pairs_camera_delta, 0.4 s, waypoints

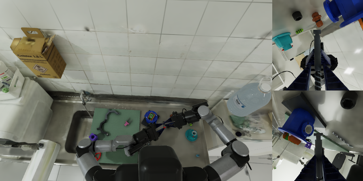R 209 242 1066, -80 33 51, 37 93 -2, 14. L 189 250 1036, 81 -30 50, -36 -93 2, 27. Camera 1170, -1 -48 -88

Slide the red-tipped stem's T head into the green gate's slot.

R: rotation rx=+0.1 ry=+0.0 rz=-0.1 grip=-14 | L: position x=+4 y=-3 z=+4 rotation rx=-0.1 ry=+0.0 rz=-0.2 grip=+1
